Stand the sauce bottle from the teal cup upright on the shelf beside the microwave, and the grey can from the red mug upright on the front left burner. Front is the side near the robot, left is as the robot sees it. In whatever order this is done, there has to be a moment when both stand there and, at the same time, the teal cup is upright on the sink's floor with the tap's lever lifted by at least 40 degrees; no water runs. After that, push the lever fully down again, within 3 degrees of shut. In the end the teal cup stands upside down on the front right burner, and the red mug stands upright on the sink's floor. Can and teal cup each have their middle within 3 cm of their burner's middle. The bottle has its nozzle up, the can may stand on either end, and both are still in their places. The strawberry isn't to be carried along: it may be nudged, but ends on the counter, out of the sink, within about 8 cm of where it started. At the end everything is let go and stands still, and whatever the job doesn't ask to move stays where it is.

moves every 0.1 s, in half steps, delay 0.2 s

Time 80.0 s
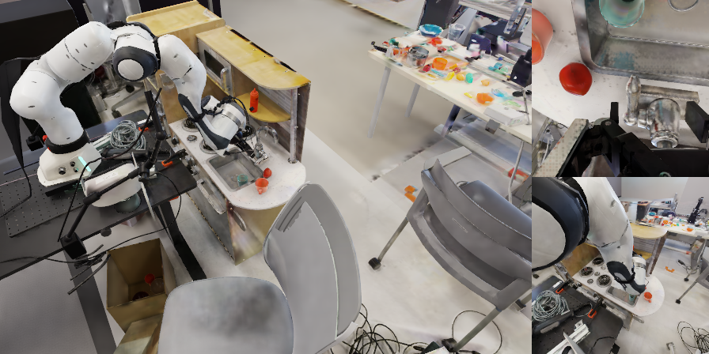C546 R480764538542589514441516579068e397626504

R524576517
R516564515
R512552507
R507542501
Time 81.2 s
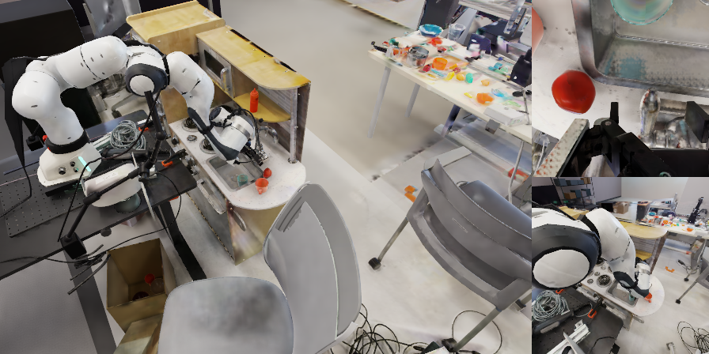C546 R485776540542589515439515578068e400641507

hold
R504494498
R503492496
R501492497
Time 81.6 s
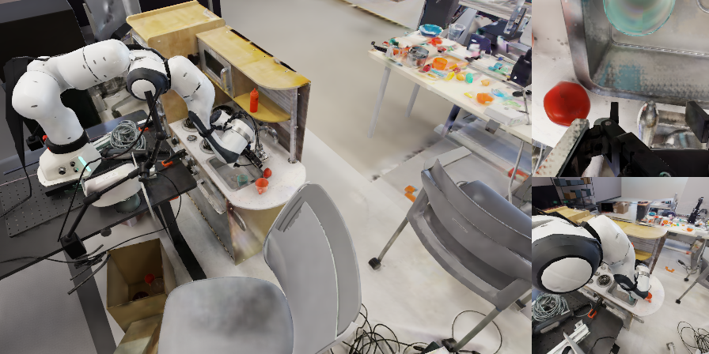C546 R485778540542590516439515578068e400644507

R498494496
R496496497
R496496497
R497496499
R496496500
R496496500
R496496500
R496496500
R496496500
R496496500
R496496500
hold
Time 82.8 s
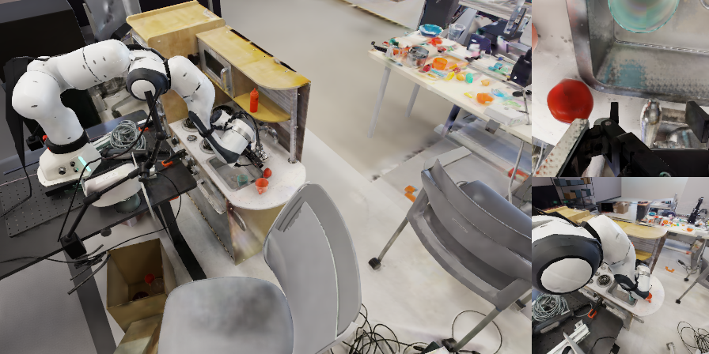C546 R485778540542590516439515578068e400643507

hold
hold
hold
R504502498
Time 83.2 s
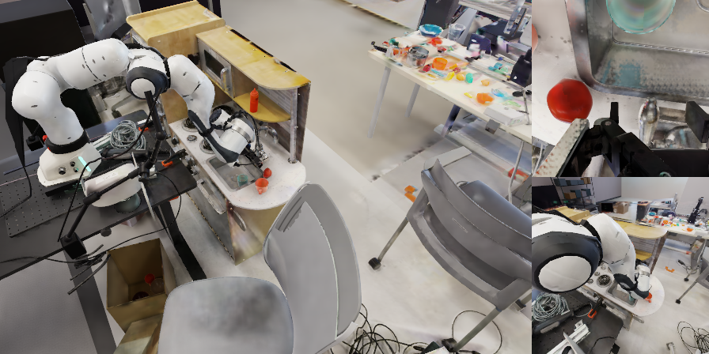C546 R484777540541590516439514578068e400643507

R504502498
R504502498499500498460
R504502500499500498460
R503502501499500498460
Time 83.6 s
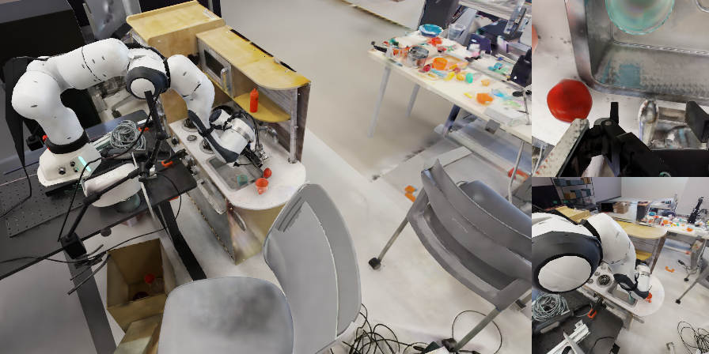C546 R484777540541590516439514578068e400642507

R500502500499500498460
R500502500500500500461
R499502498500500500473
R496502502500498500479
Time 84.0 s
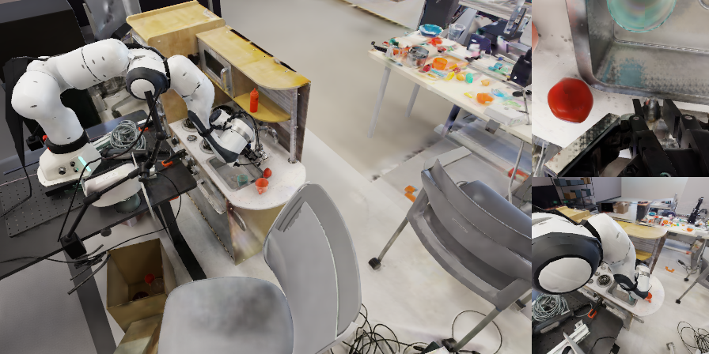C546 R485777540543589515440515578021e400642506

R496502502500498500479
R496502502500498500479
R496502502
R496502502
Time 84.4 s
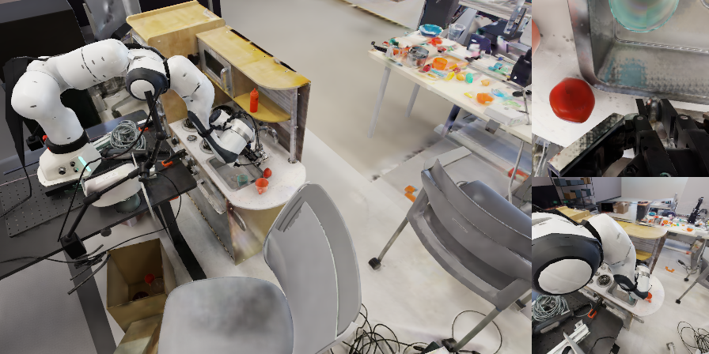C546 R485777540543589515440515578021e400642506

R496502502
R496502502
R494490501
R493478499
